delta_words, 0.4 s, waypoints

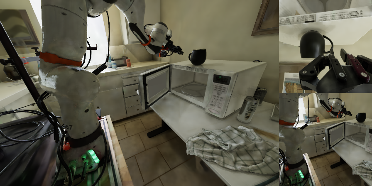R 333 64 858, 84 50 21, -24 1 97, 26. Camera 469, -4 41 91, 100 9 0

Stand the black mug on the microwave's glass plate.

R right 21 down 11 away 4 cw 1
